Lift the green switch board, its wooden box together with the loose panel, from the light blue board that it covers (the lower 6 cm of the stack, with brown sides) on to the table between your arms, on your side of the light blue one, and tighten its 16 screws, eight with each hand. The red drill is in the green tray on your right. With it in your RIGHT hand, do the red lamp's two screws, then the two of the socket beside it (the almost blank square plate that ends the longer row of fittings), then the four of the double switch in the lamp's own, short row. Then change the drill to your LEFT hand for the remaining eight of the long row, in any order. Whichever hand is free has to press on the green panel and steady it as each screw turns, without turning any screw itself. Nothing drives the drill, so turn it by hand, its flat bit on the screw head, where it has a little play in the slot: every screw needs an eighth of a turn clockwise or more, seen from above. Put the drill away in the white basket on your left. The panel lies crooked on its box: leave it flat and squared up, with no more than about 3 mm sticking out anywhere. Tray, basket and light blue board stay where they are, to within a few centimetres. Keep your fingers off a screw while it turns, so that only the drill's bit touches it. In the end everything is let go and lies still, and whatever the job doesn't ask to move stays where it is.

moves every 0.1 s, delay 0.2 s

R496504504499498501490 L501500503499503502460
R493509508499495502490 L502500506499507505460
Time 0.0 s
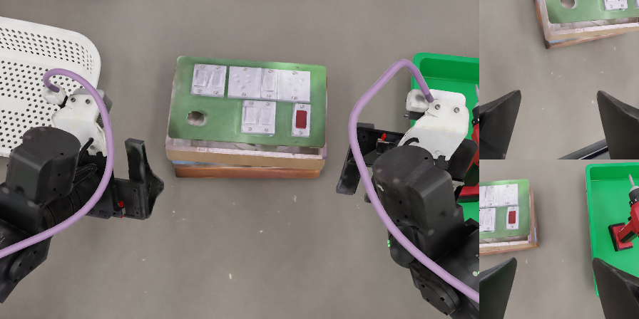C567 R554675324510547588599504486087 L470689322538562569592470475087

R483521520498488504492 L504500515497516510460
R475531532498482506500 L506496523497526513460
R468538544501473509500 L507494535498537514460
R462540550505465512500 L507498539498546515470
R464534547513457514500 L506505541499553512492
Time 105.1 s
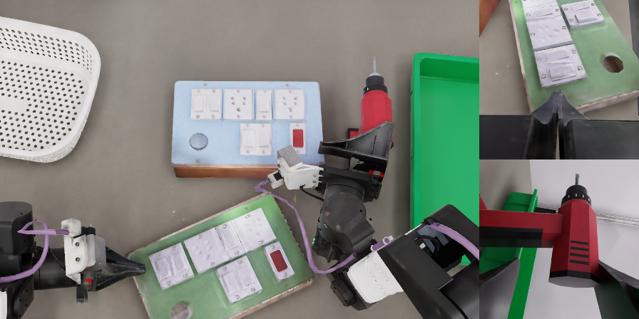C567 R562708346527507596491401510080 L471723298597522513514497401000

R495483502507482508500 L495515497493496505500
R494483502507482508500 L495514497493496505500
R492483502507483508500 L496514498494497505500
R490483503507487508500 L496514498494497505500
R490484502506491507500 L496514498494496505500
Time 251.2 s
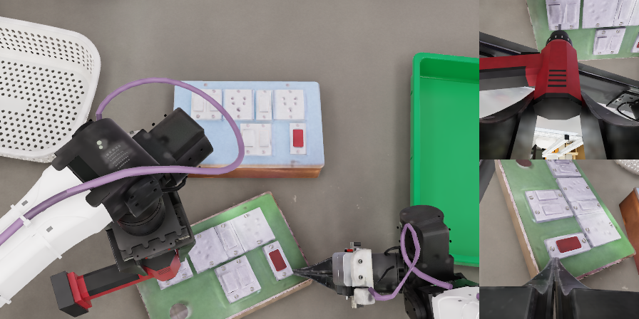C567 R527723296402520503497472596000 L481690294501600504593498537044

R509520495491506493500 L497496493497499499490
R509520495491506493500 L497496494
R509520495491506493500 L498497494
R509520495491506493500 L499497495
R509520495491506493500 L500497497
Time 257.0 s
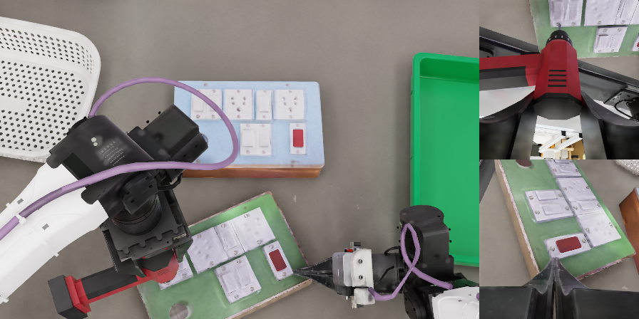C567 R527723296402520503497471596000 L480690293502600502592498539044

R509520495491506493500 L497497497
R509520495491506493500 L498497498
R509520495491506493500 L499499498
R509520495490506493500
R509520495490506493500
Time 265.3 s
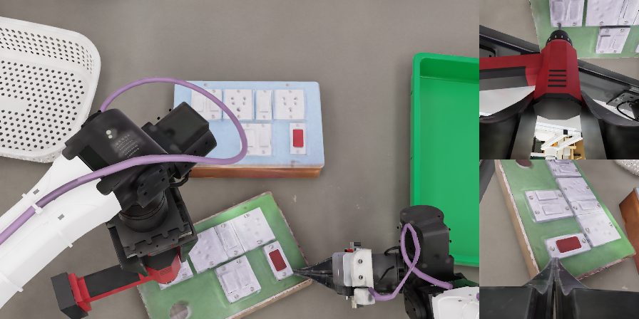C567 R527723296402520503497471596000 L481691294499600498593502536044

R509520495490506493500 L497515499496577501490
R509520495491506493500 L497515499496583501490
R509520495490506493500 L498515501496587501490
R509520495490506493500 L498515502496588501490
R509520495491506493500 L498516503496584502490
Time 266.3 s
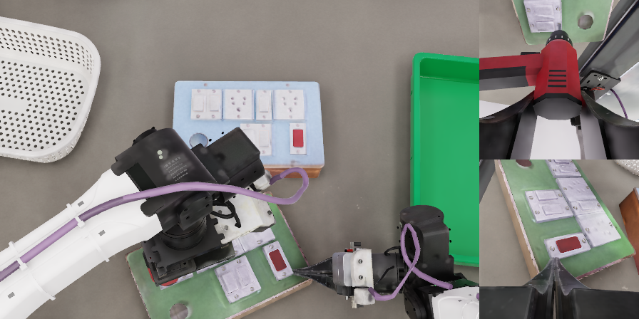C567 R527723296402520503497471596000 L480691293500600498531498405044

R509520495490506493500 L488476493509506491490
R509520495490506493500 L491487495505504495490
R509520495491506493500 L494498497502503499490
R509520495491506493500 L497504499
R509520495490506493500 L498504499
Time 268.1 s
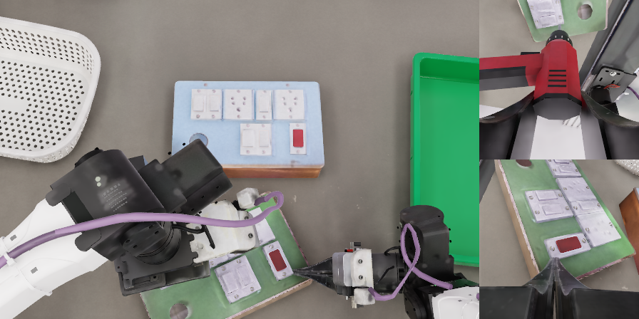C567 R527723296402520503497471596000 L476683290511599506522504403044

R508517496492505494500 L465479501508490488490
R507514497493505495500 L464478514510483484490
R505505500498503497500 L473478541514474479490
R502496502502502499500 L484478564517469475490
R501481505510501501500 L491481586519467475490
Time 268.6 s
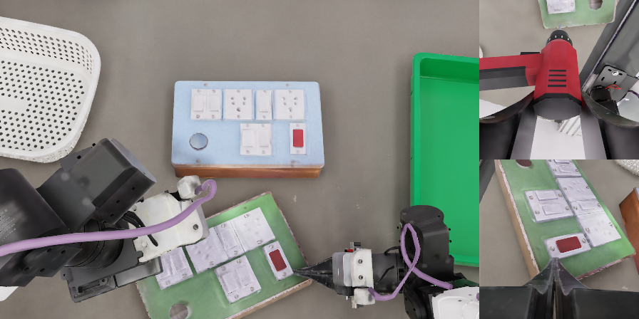C567 R527723296402520503497471596000 L462673291524595522539511409044

R500466507517501503500 L492483599519467475490
R499455507522500505540 L485488603519469478490
R499451506524499506540 L479491606518471480490
R500462503519499505540 L470495604518473482490
R500471501514499504540 L462496601518474483490
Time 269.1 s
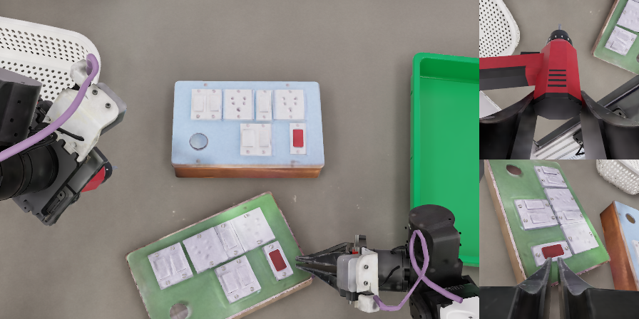C567 R528713299402517508500454589038 L450670320527583549577513438044

R500481500509499503538 L452498595518476485490
R500487500506499502525 L445499591518477487490
R500490500505499502500 L445499581518480489490
R500492499504499502500 L446497573518483490490
R500492499504499501500 L460491559518489492490
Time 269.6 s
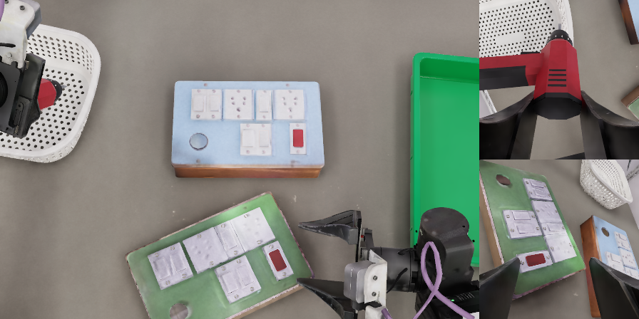C567 R528708299401514510501446584080 L429677347515576563595506470044

R500492499504499501500 L472486548517493494490
R499492500503499501500 L487481538516498496490
R499495500 L497478531515500497490
R499498500 L501478528514502497490
L500479526513501498490
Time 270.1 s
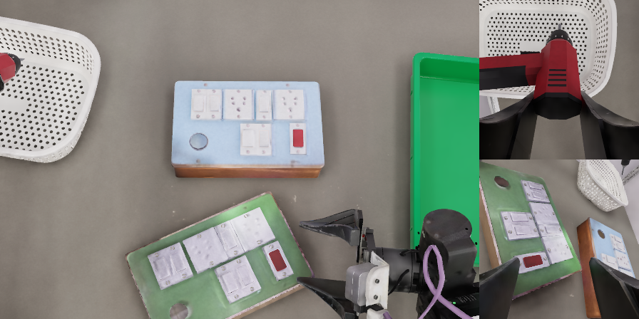C567 R528706299401513510501444583080 L418681356510573568599503483044

L500480525512501498490
L499480525512501498490
L499481524512501498490
L498482520511501499490
L498486514508501500490
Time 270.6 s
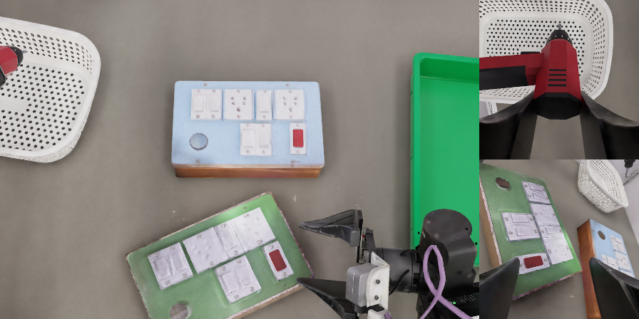C567 R527706299401513510501444583080 L418679359512570571598501483044

L498490509506500501490
L499494506503500501490
L500499502
hold
L500502499
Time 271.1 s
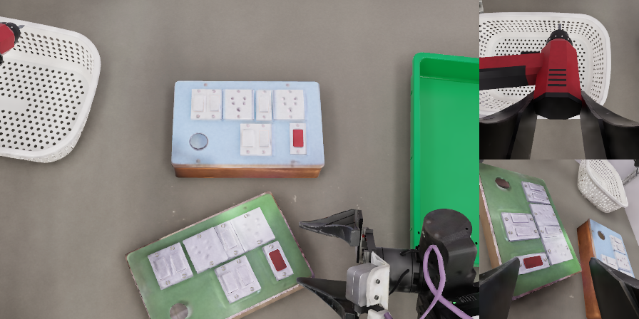C567 R527706299401513510501444583080 L418675363512564576598502482044

L500502499
L500502499
L500502499
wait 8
L497505500
L495509501498500500490
L490521505496500499490
L484532508494500499490
L480542509494500499490
L480545510494501499490
L487537508497503499490
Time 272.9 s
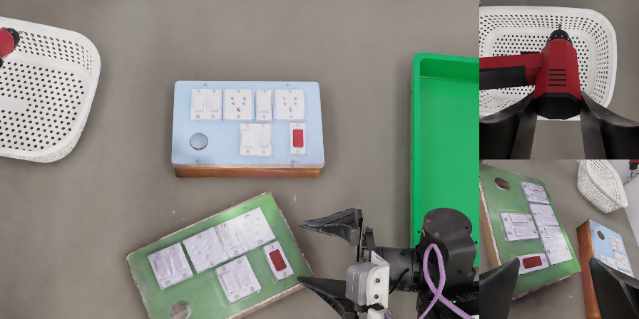C567 R527706299401513510501444583080 L414683365511569572599501485044

L493540506498504499490
L497546503499504498490
L499543502499504498490
L499547501500503498490
L499547501501503499490
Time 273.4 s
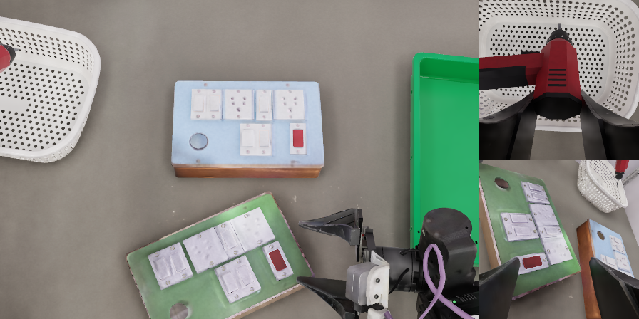C567 R527706299401513510501444583080 L410697367511572569599500485044

L500544498501503499490
L500541497499503499490
L500535493496503500490
L499532489493502500490
L498533483489502501490
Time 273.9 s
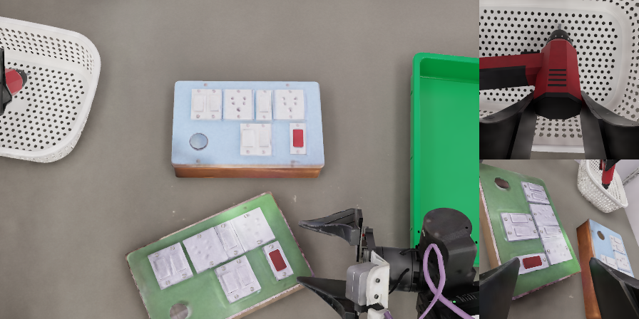C567 R527706299401513510501444583080 L409712367511574566599500484044

L498540476483502501490
L498549470478501502490
L497554466475500502490
L499553463474500501490
L500551461473500501490
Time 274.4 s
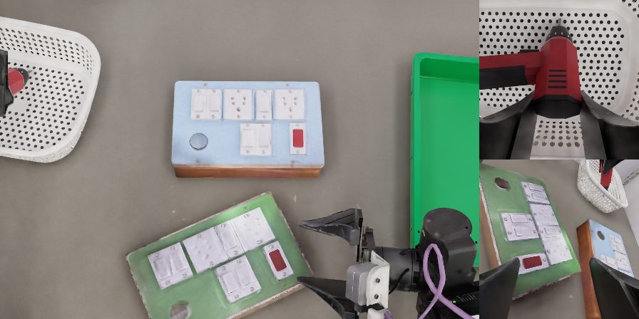C567 R527706299401513510501444583080 L409714369511575565598501482044

L501545463473500501490
L501542464474500501490
L501541464475499501490
L502536464478499501490
L503534464476500502490
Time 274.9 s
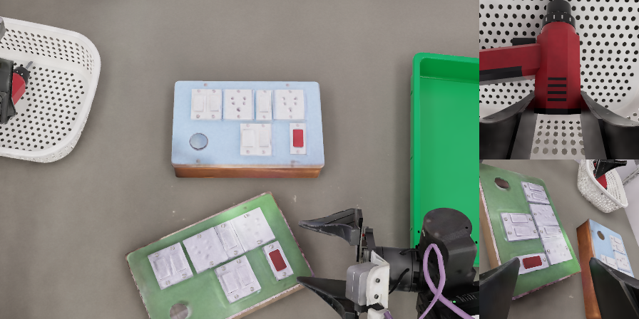C567 R527706299401513510501444583080 L407723367509583555598501482044

L503533465475500502490
L504535466473500502490
L504534464475500502490
L505532462475500501490
L505529463476500501490
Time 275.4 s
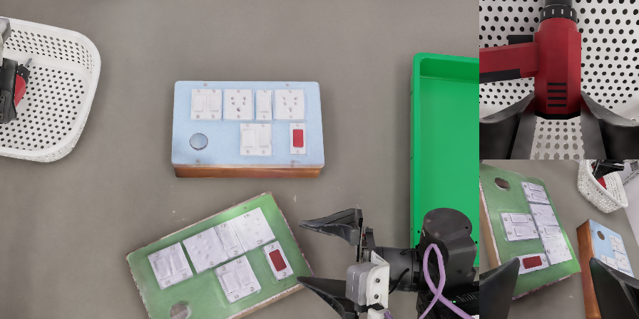C567 R527706299401513510501444583080 L406726367507588547598501482044

L505526463478500501490
L505526463479500500490
L506525463481500500490
L505524463482500500490
L505524463482500500490
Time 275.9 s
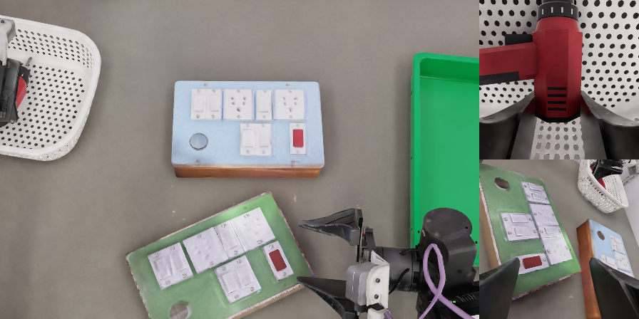C567 R527706299401513510501444583080 L406728367506591541598502483044

L505523464482500499490
L505523464483500499490
L505520467484500498490
L505515469486500498490
L506511473488500498490
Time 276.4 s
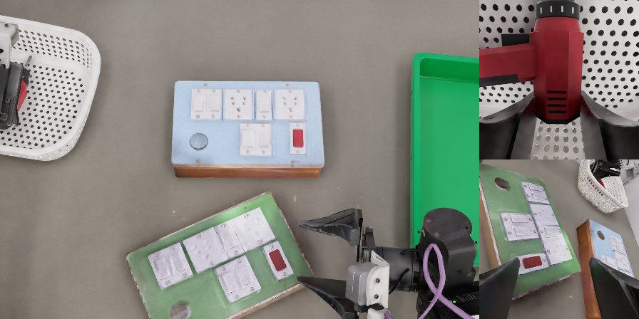C567 R527706299401513510501444583080 L406731365504593537598503483044

L506508477490500497490
L505506482492500498490
L504503488495500498490
L503501494498500498490
L502500499
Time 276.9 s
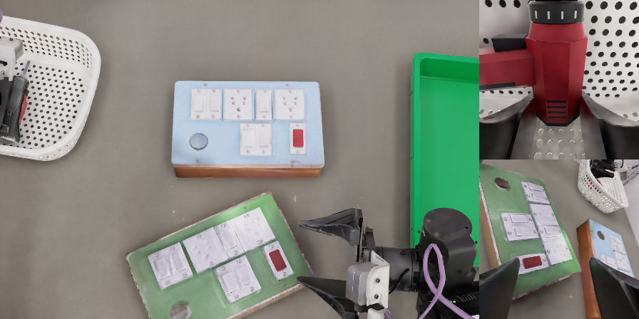C567 R527706299401513510501444583080 L407733359504596528598501482044

L502499501
L501499502
L501499502
L501499502
L501499502
L501499502
L500499501500500500490
L500500500
L500500500500500500521
L500499500500500500520
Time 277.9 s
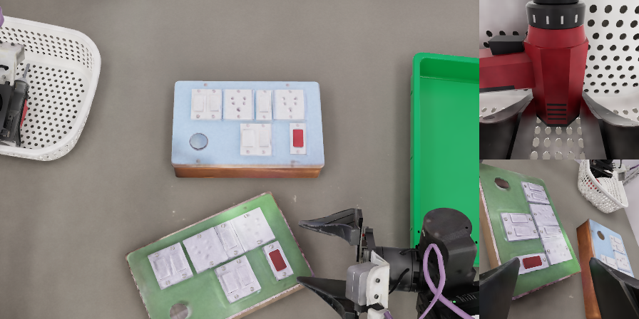C567 R527706299401513510501444583080 L407734358505596526598500482044

L500499500500500500520
L498495509504500501500
L497493515506499501500
L497493515506499501500
L497493515506499501500
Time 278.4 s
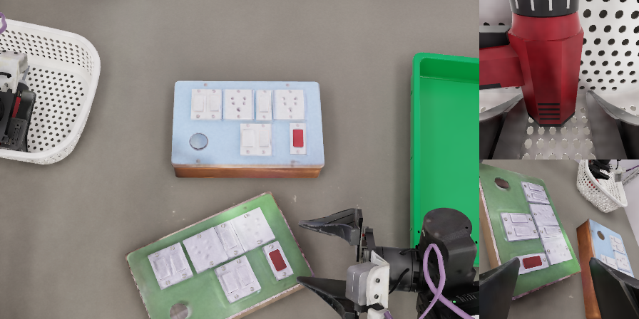C567 R527706299401513510501444583080 L408735354506598521598498482063

L496488516508500502500
L496483518510500502500
L496464521514500503500
L495446524519499504500
L495420524526499505500
L494397525532499506500
L496388517535499507500
L498390508535499507500
L499415501529499506500
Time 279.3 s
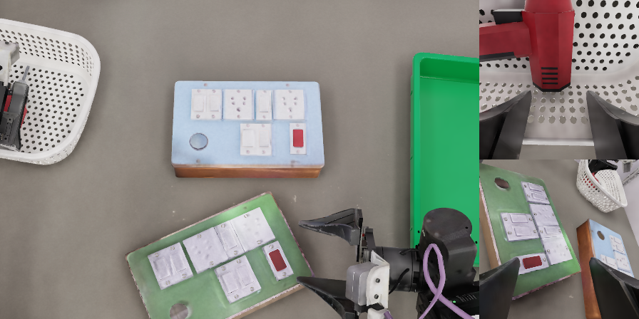C567 R527706299401513510501444583080 L408722353504595530598502482063

L499435500523499505500
L498456509518499503500
L496469515515499503500
L496473520514499503500
L495472521515499503500
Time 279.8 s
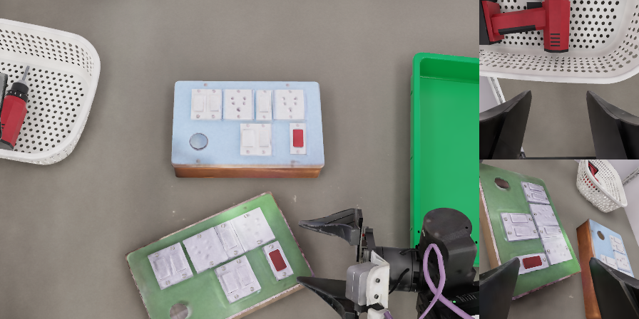C567 R527706299401513510501444583080 L409701347501589546598508483063

L495471522515499503500
L495471522515500503500
L495471522515500503500
L495473521514499503500
L496478519512500502500
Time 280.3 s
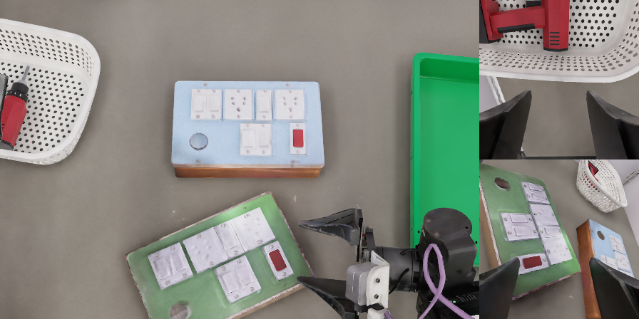C567 R527706299401513510501444583080 L409701347501588547598508483063

L496484516509500501500
L498491512505500501500
L499496506
L500500502
L500503499
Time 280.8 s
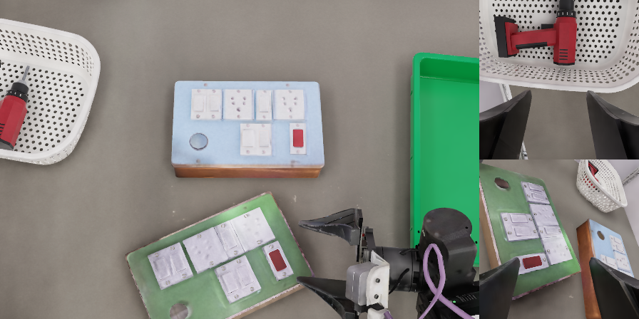C567 R527706299401513510501444583080 L408694352499582557598513484063

L500504498
L500504498
L500504499
L500504499
L500504499
L500504499
L501504499
L501504499
L500504499
L500503499
L500502499
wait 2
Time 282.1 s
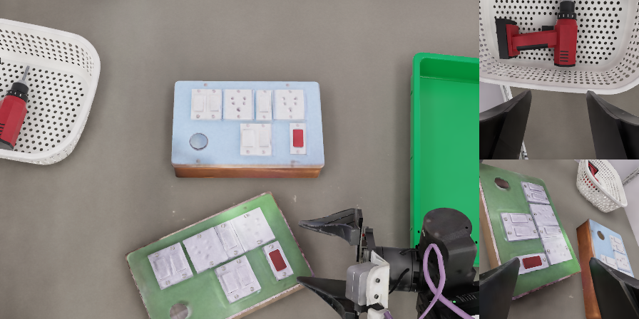C567 R527706299401513510501444583080 L408695352499582557598513484063

hold
hold
hold
hold
hold
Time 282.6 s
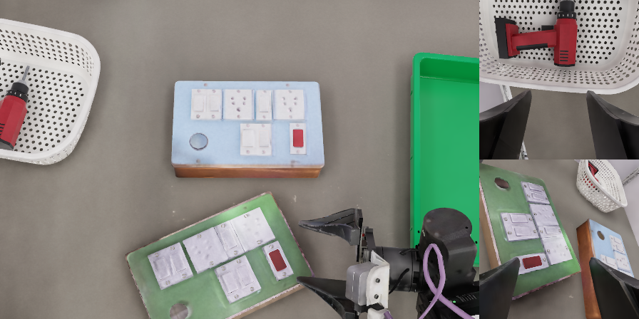C567 R527706299401513510501444583080 L408695352499582557598513484063

hold
hold
hold
hold
hold
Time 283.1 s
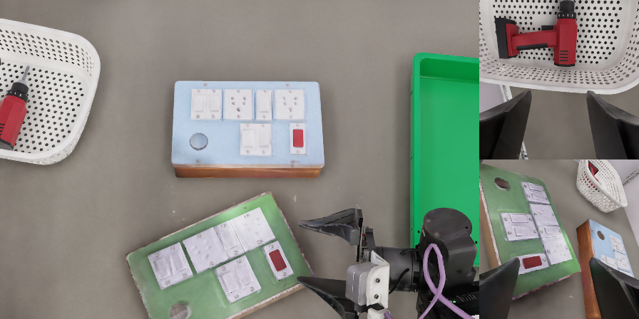C567 R527706299401513510501444583080 L408695352499582557598513484063

hold
hold
hold
hold
hold
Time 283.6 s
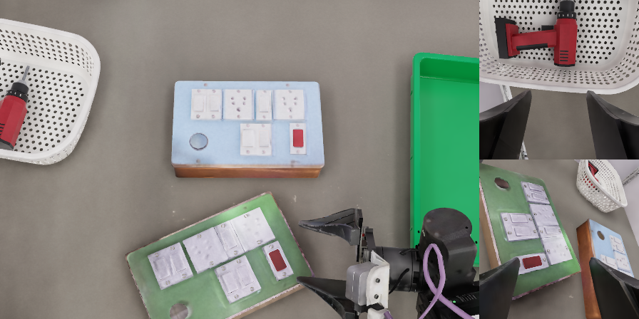C567 R527706299401513510501444583080 L408695352499582557598513484063

done
